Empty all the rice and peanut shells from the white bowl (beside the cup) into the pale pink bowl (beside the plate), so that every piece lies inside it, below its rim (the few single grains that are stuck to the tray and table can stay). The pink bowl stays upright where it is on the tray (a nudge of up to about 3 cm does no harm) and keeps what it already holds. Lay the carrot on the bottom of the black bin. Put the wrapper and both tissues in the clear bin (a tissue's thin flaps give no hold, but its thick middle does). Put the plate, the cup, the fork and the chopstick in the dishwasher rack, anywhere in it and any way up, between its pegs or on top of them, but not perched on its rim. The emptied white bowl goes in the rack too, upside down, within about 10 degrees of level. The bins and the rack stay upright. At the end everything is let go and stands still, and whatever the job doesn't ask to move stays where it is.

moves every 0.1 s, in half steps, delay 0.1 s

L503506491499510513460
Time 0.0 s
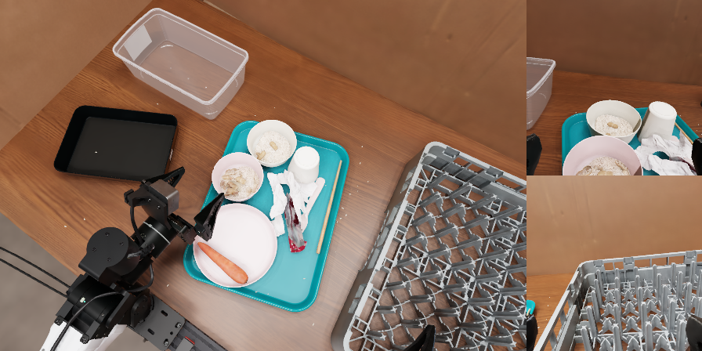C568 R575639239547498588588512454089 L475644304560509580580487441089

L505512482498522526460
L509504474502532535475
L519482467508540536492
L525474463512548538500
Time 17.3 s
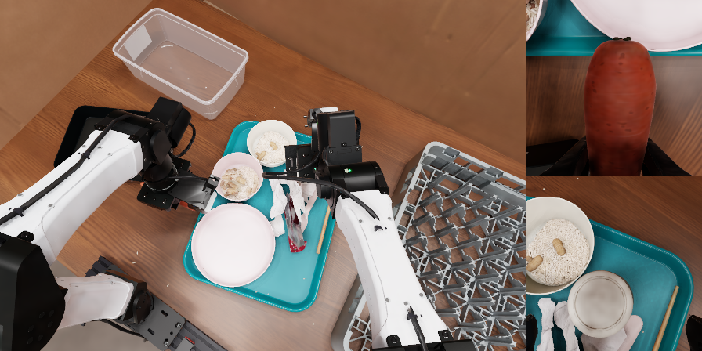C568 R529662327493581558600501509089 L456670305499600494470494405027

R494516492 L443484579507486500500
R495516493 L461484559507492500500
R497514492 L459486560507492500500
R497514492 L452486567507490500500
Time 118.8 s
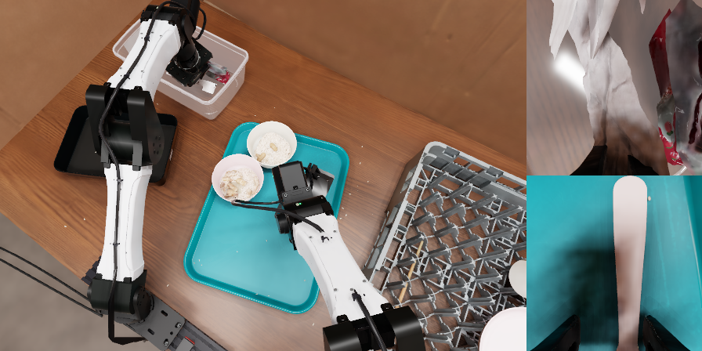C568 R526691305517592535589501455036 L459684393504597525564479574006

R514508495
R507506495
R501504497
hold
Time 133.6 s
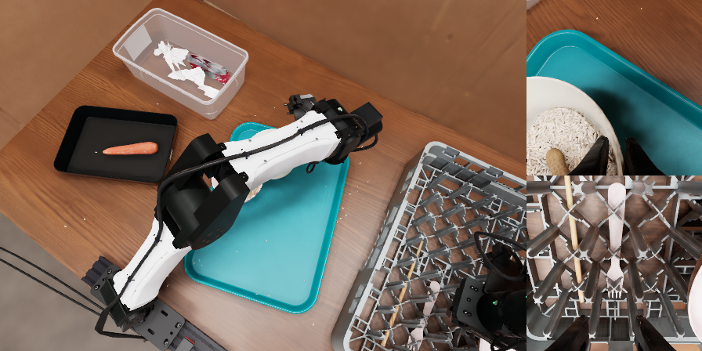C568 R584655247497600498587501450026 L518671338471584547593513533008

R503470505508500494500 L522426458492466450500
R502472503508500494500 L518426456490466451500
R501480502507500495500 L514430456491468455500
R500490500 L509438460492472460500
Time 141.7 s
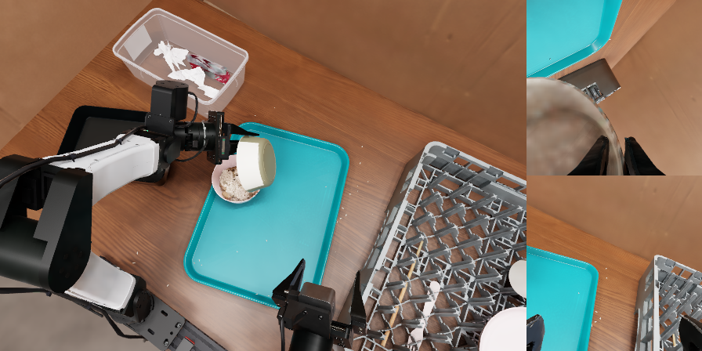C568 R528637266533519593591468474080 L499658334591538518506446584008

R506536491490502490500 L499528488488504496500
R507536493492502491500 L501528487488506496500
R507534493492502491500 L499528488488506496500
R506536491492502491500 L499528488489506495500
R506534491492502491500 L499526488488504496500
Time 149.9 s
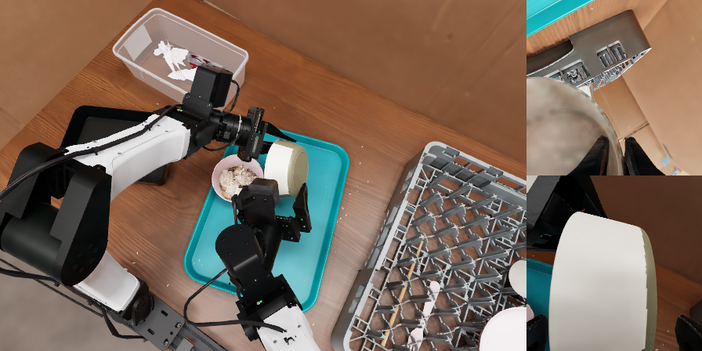C568 R512650306532522592591465477072 L517650326593535493525450583008

R496498505501498502491
R496498505501498502491
R498496504501498502491
R498496504501498502491
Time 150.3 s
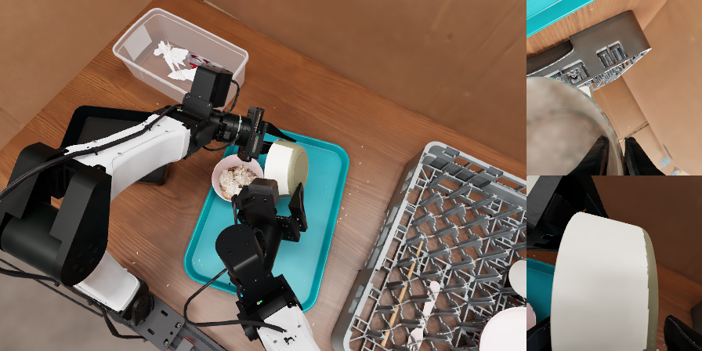C568 R512650306531523592591465478058 L517650326593535493525450583008

R498498504500500500491
R498496504500500500491
R498496504501500502491
R498496504501500502491
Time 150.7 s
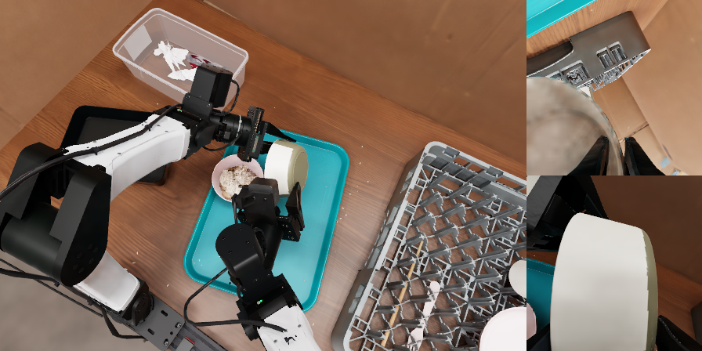C568 R512650306531523592591465478050 L517650326593535493525450583008

R497498502501500502495
R497498502500500500495
R497498502500500500495
R498498504500500500506
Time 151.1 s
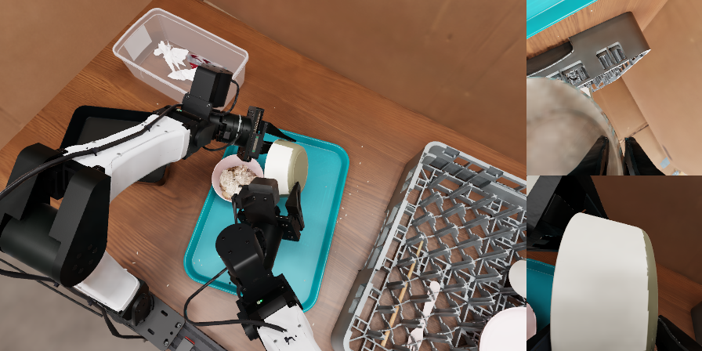C568 R512650306531523592591465478049 L517650326593536494525450583008

R497498502
R497498502
R497498502
R497498502
R497498502
R497498502
R497498502
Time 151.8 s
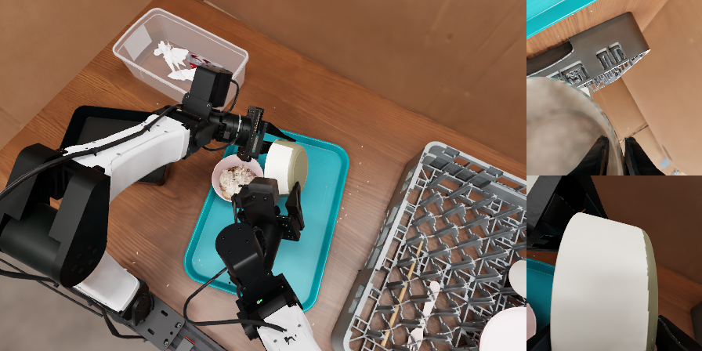C568 R512650306532523592591464478050 L517650326593536494525450583008

hold
hold
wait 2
L502500496499502498538
L502500496499502498538
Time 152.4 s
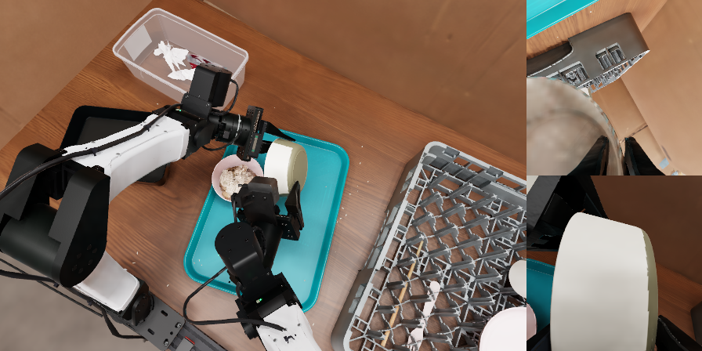C568 R512650307532523592591465478049 L517649326593535493525450583026

L503500501500502500519
L502502503
L502502506
L502500510
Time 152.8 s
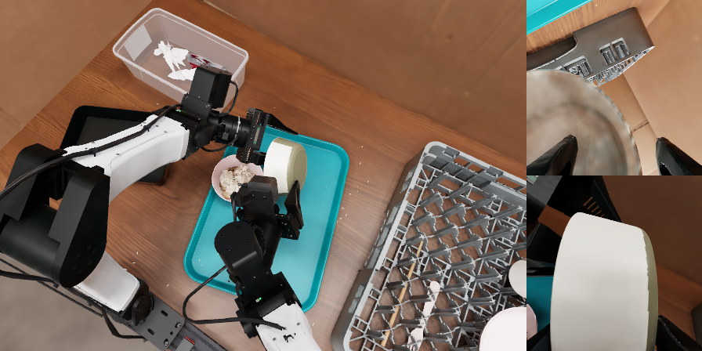C568 R512650307532523592591465478049 L517649325593535491525452584045

L479500526
L455500544506498501500
L440492564512498499500
L435488582519498496500
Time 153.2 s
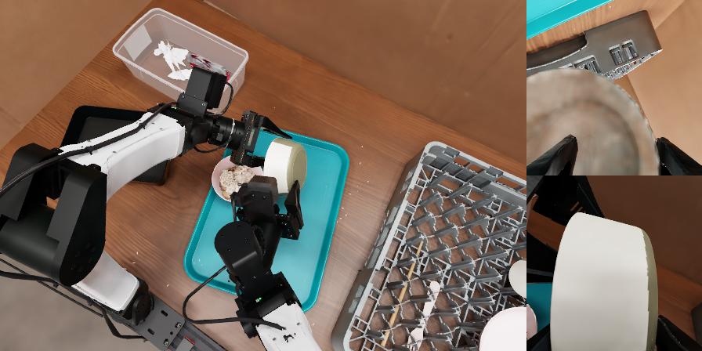C568 R512650307532523592591465478049 L511650325593536490526458587045

L431500558520502501500
L425512535521502505500
L441510527525504505500
R523494491 L440512519530504508500
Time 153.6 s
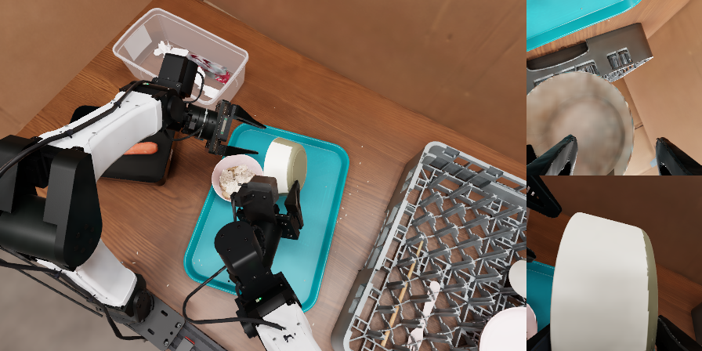C568 R512650307532523592591465478049 L499650328592538491526459588045

R544486486 L434514507528502512500
R561480480 L423518497526500516500
R552472484 L439516503526502516500
R550468485501496494500 L437520493524502520500
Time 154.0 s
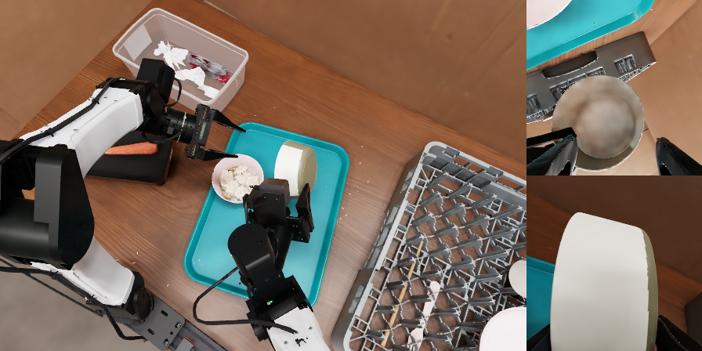C568 R519649305533524591590465476049 L489650326591542493527455585045

R555474484495492489500 L429528486520502522500
R570478481490492482500 L413530480520500525500
R551480486493492486500 L433528491519502521500
R550484487489490481500 L433530488519504524500
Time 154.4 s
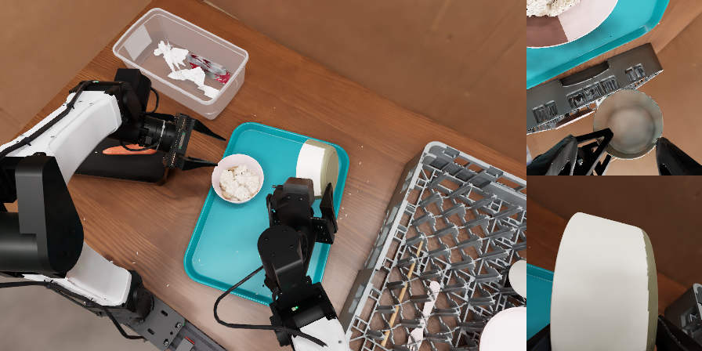C568 R529645304534523591589460477049 L479652322588548496529454584045

R556492486484488477500 L425532479516504523500
R573490486481488472500 L410534472514504527500
R552486488487490477500 L430530483516506523500
R551484489486486476500 L458526495515508519500
